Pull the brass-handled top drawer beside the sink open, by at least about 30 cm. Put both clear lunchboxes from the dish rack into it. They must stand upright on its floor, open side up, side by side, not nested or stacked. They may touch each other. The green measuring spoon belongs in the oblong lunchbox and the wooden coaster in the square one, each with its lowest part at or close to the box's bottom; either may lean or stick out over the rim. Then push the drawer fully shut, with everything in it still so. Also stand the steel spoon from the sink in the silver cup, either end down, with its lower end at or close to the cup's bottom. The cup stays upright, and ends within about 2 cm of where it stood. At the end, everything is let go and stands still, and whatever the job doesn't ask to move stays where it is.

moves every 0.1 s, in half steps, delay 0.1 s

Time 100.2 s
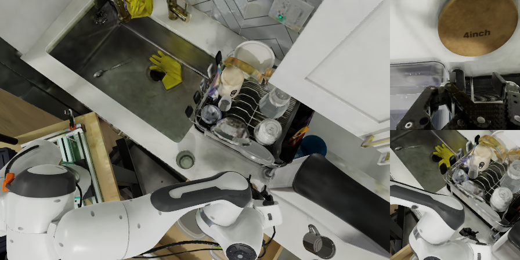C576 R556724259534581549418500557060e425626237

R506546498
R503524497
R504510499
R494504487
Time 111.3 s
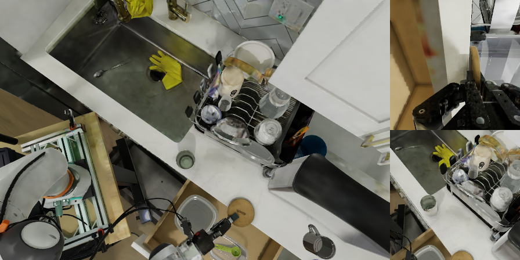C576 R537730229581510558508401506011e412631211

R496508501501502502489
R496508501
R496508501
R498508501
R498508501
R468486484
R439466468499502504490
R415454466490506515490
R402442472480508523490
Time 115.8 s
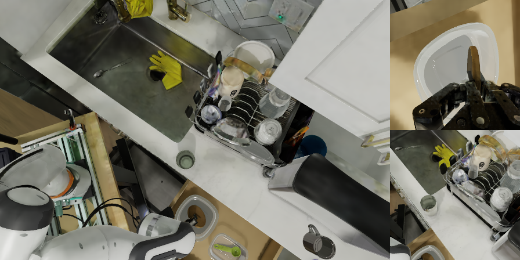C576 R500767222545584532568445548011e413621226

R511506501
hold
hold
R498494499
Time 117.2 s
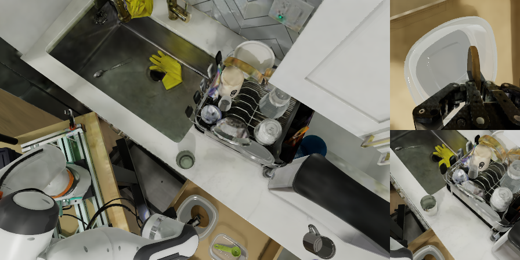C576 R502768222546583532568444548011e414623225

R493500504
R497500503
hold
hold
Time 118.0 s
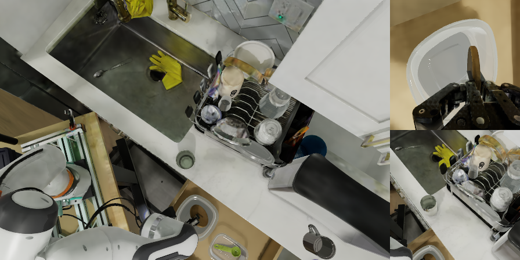C576 R501768222546583532568444548020e414622226

R498508499490500517508
R487532491481500528500
R477552484475500536500
R465536479479500529500
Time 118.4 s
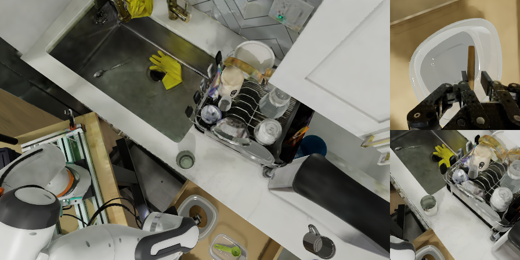C576 R500771221537589527573454551027e416622228

R459514472484500517500
R461458468490498509500
R462410461493498506500
R447382453487492504500
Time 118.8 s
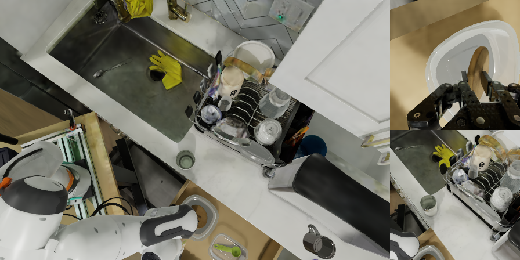C576 R496770218532592523575461553027e415619234

R431370449480484504500
R418392449472480504490
R413418452470478505490
R421446457471478506491
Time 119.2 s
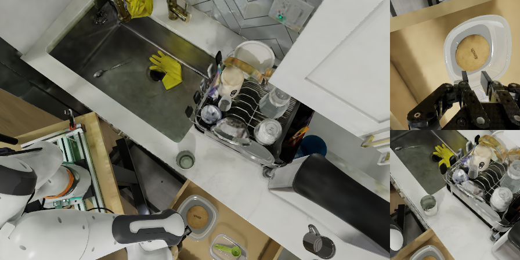C576 R487753209531594514570467563017e403610242

R424458455471474506495
R429462448470472505495
R436462444470472503495
R435458440467472501494
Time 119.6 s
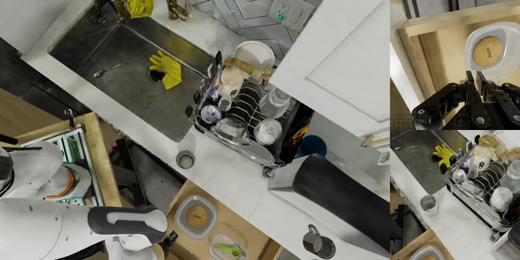C576 R476747203528596505563478574012e394605249

R434454438467472501494
R435454442467472501494
R431458441473474502493
R426466440477476500493
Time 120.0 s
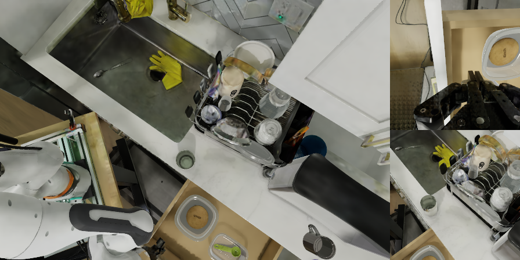C576 R467741194528596495554489583006e387603254

R423470435480478502493
R444480452484484501500
R451508460500496500500
R454534470516506499500
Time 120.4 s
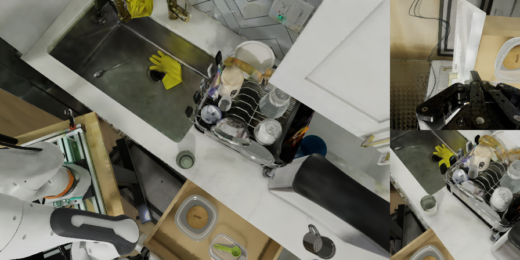C576 R456738187528595491549494587000e382602256

R464540475521508500500
R475562480523510500500
R491582484523510500500
R504580484519508501500
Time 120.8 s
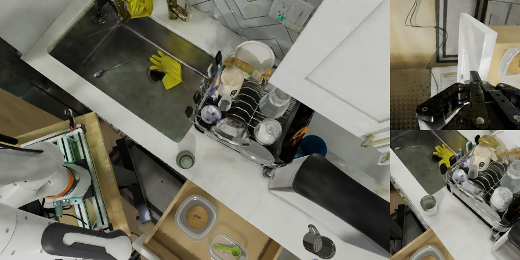C576 R448744187530595500555483582000e383602253

R524574495513502502500
R540564507507500504500
R555544524
R561530532
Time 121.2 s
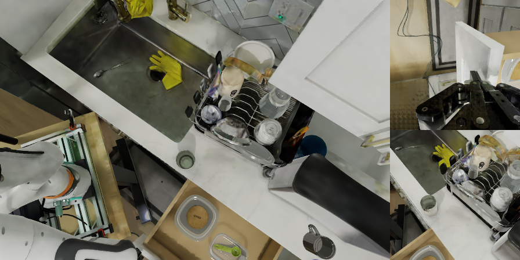C576 R449753189529596504557479579000e389604247

R571518552
R581514572
R577512571
R579512577504500499500
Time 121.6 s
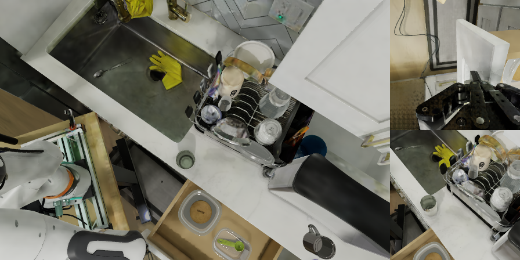C576 R456754196529596504556480580000e392604248

R580512581506500498500
R573512572507500496500
R574512574514500492500
R577512578521500488500
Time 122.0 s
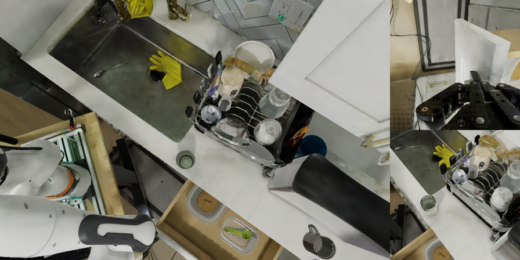C576 R464754207531595507556475579000e393605250

R578512575527498484500
R581514578530496481500
R586514581531494478500
R586514579531494478500
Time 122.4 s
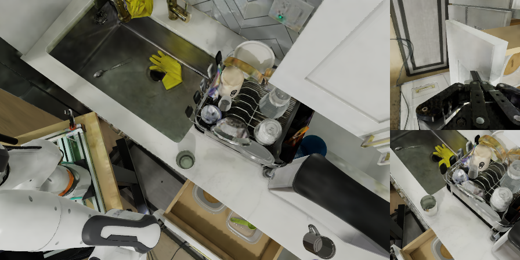C576 R471754218540590519554460574000e395605250

R589514582531494478500
R590512586533494478500
R588512581532496480500
R589512582531496478500
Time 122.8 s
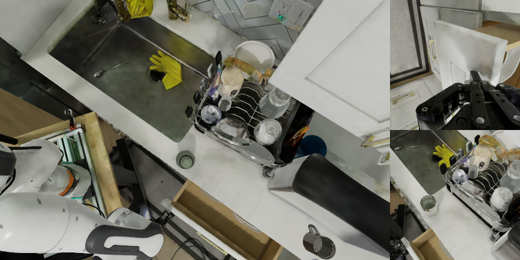C576 R479754230550580533548443567000e398606248

R589512582531496478500
R586512579529494479500
R586512581529494479500
R586514581526496482500
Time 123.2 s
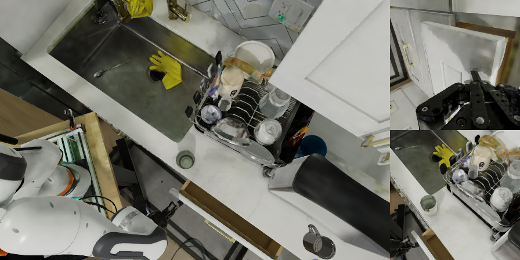C576 R488753241558569544541429557000e403609246

R577516571521496486500
R569516565514496492500
R562516557509496495500
R554516549503496497500
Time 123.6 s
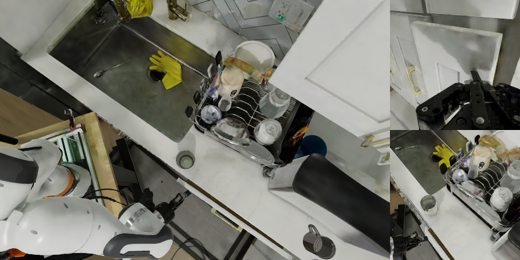C576 R495753250561561550537422551000e407611245

R544516535
R538518531
R535520527
R534520523
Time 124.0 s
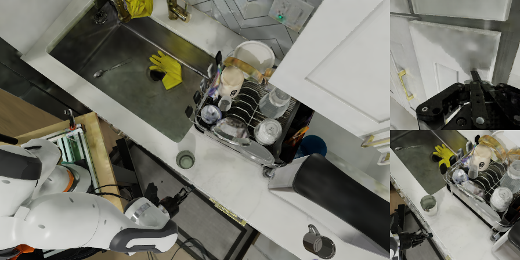C576 R499753254562560551536421550000e409612245

R534520525
R534520525
R535520527
R535520527
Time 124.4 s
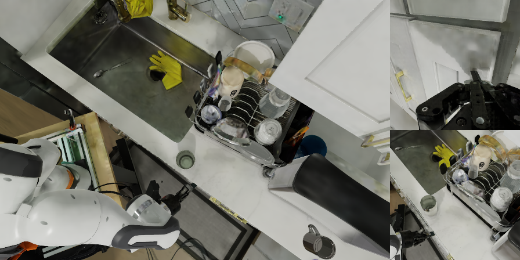C576 R500753256562560550536421550000e409612246

R533520528
R533520528
R533520528
R533518528
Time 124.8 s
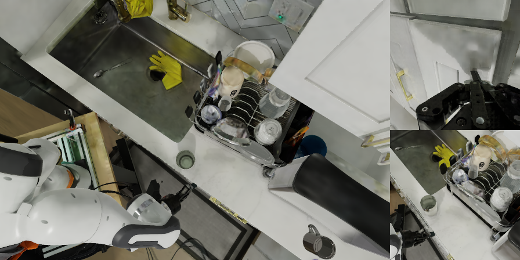C576 R500753255562561550536422550000e409612246

R533518528
R533518528
R533518528
R533518528
R511512509
R490504488
R470498469
R468498468
R434476473500490513514
R409456489498484523500
R396432522498480536510
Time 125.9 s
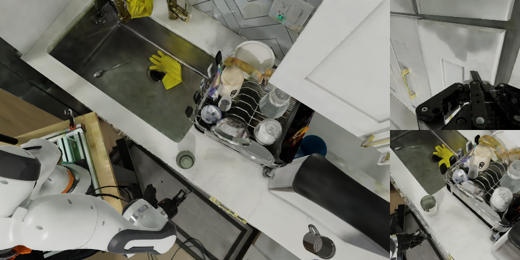C576 R493752251558563552537423551013e405610247

R395414547498480542500
R396408566494480545504
R399410575493478548506
R398414580491478548512
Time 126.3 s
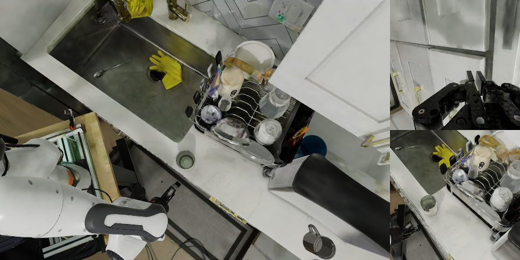C576 R479741259537573558547432556018e389604257

R401420575492478550505
R417432572488482543513
R435444571483486536506
R448454571482488532506
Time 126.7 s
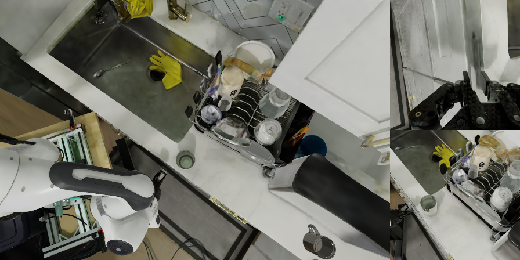C576 R467729271514580558554445563030e373601268

R465470550486492523500
R482476553482494516500
R493480560477496513500
R497480576472496512500
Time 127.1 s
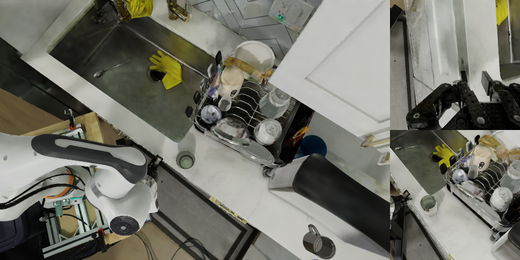C576 R463726281504585553557454569029e365602273

R502482558476496509500
R515480560474498503500
R527480563471500500500
R533480576468500499500
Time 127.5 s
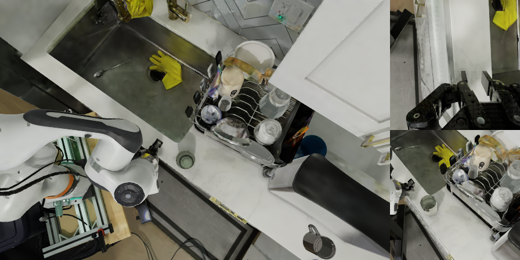C576 R462725292500590543558465574029e361603277

R531482562475500499500
R530480568475498499500
R533480570475500499500
R539478582470500498500
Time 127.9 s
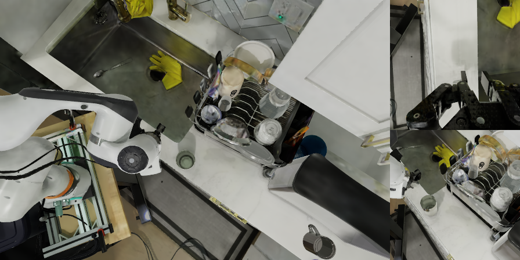C576 R463724302499595532557475578029e359604279

R535480569479500498500
R538482579479498498500
R541484582479498500500
R545484589477500500500
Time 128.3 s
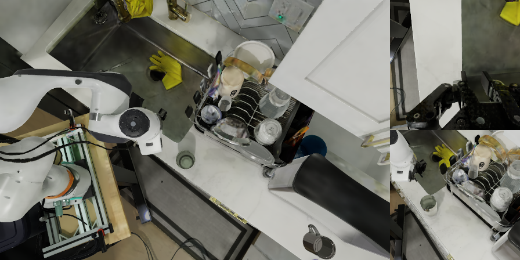C576 R465722311500598518557485581029e359605282

R544486581484500501500
R547486574487500500500
R546486564490500501500
R545486560492500500500
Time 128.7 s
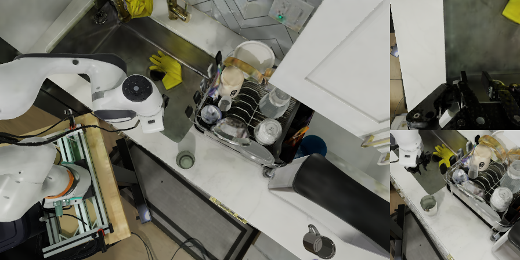C576 R467721320500600507557494582029e363605283

R542486557494500500500
R536486552
R534486546498500501500
R533484542498500501500
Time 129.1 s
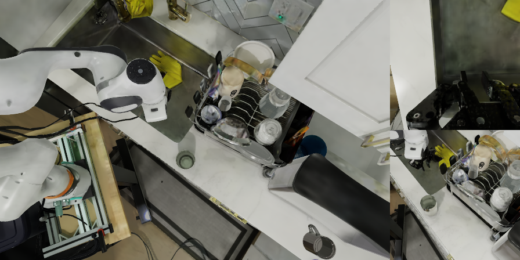C576 R469721326500600503557498582029e368604283

R531484541496500501500
R531484541
R529484542498500501500e552496485
R527484534e546498487
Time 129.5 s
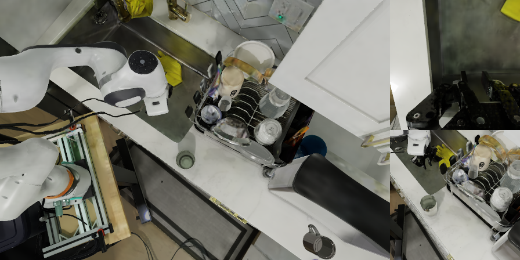C576 R470721329500600499557500582029e371604283

R527482528
R525482522
R525482520
R523482520
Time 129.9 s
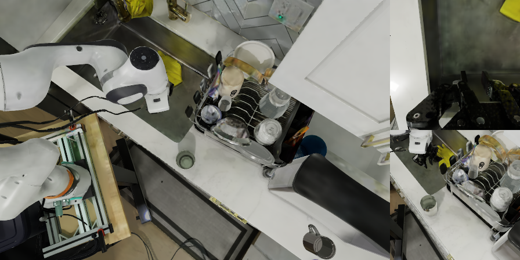C576 R470721329500600499557501582029e372604283

R523482520
R518486520
R513492515
R506498507
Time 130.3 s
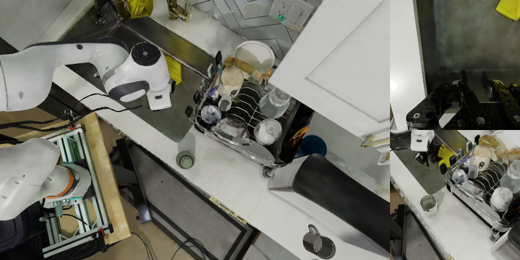C576 R473719332501600499557500582029e374604282

hold
R499502496
R496500495
R496498495
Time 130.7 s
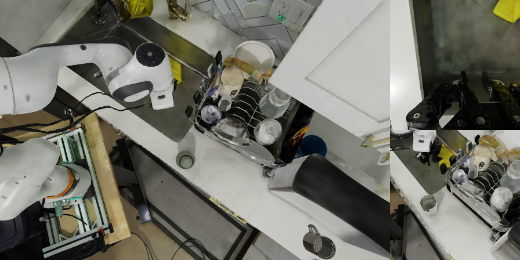C576 R473719333499600501557500582029e377604280

R498498494
R499498496
R499498496
R499498496
R499498496
R499498496
R499498496
R498498494
R498500494
R496502495
R497502497
